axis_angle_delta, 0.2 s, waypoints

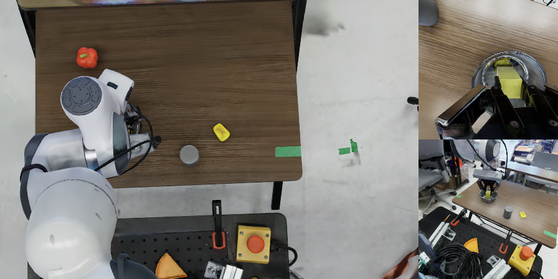R 537 112 55, -1 -2 -100, -33 94 -1, 30. Camera 341 -95 1308, 14 0 -99, 0 -100 0

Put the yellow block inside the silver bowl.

position: 0.9 0.4 -0.6; rotation: 0.79 -0.61 -0.01 1.2; gripper: 0.0
